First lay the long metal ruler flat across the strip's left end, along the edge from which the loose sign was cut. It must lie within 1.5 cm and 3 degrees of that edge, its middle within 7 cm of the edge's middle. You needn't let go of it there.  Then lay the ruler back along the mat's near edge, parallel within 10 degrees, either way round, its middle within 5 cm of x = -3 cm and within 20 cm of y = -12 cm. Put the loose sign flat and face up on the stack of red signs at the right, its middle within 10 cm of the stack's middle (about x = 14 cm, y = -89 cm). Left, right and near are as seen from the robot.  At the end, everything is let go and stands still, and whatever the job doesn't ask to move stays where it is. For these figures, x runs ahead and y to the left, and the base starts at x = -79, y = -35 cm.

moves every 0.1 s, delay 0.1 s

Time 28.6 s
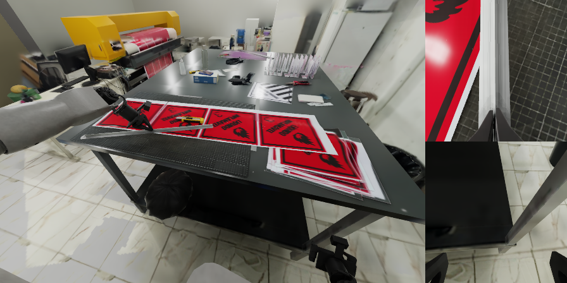C543 R620683289537560571592486463089e554647151 L432613389558581503506499400003e368555285 E524542

R500498500 L508500470501524500499
L506502477501519500499
L505505484501515499499
L504511491501508499499
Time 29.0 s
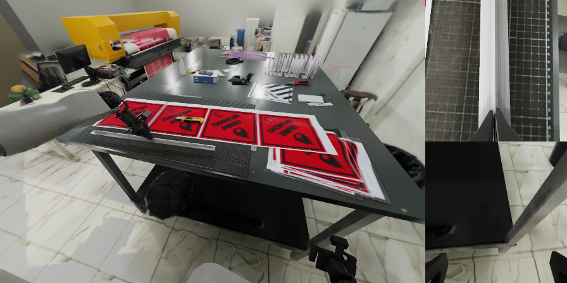C543 R620683289537560571592486463089e554647151 L434616378557581487477500403003e368555284 E524542

L503515494
L503514498
L503511500
R500498500 L503506503
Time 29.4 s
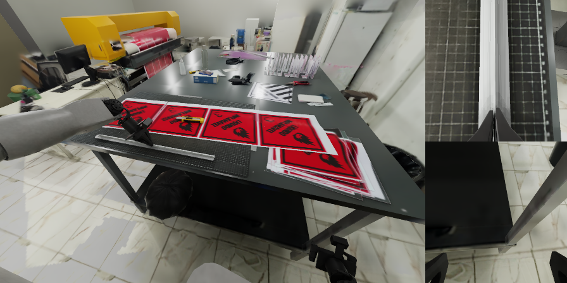C543 R620683289537560571592486463089e554647151 L434623375556581484475498403003e368555284 E524542

L503504503
L501501502
R500498500 L501498502
L502498502501500500522
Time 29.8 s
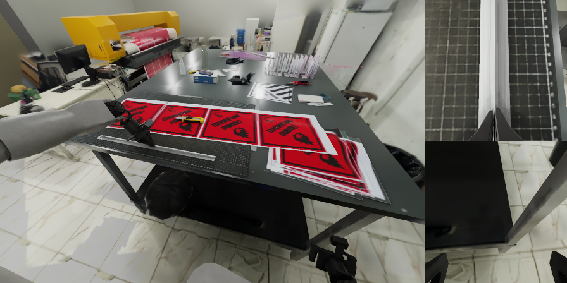C543 R620683289537560571592486463089e554647151 L435624376557581485475500403003e368556285 E524542

L501498502501500500522
L501498501501500501516
L501498501
L501498501
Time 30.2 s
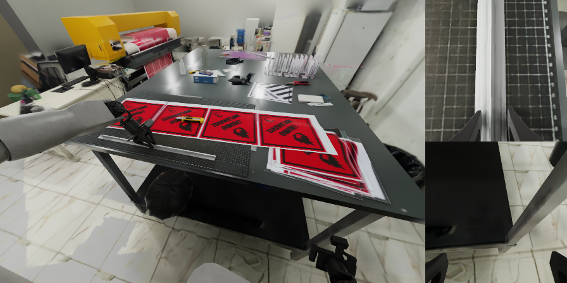C543 R620683289537560571592486463089e554647151 L435624376557581486475500403023e368556285 E524542

R500498500 L501498501
R500498500 L501498501
hold
hold
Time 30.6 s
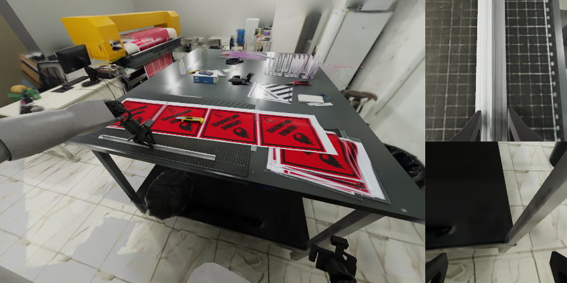C543 R620683289537560571592486463089e554647151 L435624377557581486475501403023e369556285 E524542

R501498500
R500498500
R500498500
R500498500
R500498500
hold
R500498501 L500488499
L500478500
R500498500 L492464504
R500498500 L485453510
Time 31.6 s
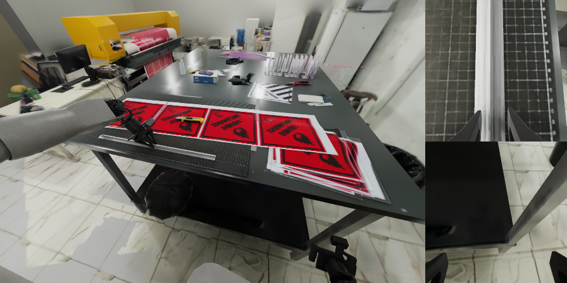C543 R620683289537560571592486463089e554647151 L437620376556581484474499404023e369555285 E524542

L467462521503498507500
R500498500 L454476528504498513500
R500498500 L451487531504498514507
R500498500 L456491531503499512507
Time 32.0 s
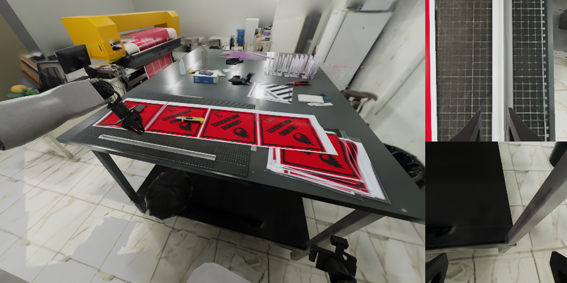C543 R620683289537560571592486463089e554647151 L422609385546588489476500403024e369554286 E524542

R500498500 L457493531503500511507
R500498500 L457492531504500511500
L455490531504500511500
R500498500 L455490531503500512500
